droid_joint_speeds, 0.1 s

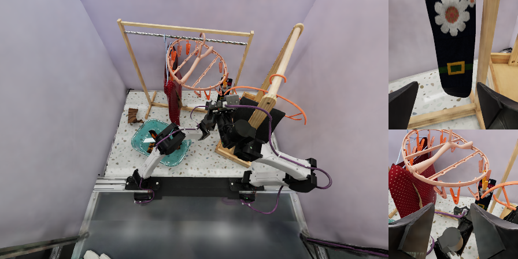R joints 69 63 73 5 58 -14, 240 -85 479, 97 18 13, 18 -98 1, 51. L joints -53 136 91 58 -32 11, 467 -148 195, 92 -34 18, -33 -94 -7, 86. Camera -169 8 973, 49 0 -87, 1 -100 1

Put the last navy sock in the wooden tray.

[0.00, 0.00, 0.00, 0.00, 0.00, 0.00, 0.41, 0.00, 0.05, 0.06, 0.01, -0.02, -0.03, 0.00]
